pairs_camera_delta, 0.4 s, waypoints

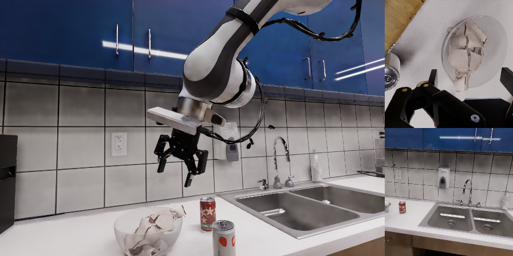R -52 138 499, -28 96 9, -84 -28 47, 87. Camera 310, -3 -100 8

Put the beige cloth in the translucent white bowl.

position x=-2 y=+1 z=+1 rotation rx=+0.0 ry=+0.0 rz=+0.1 grip=+1
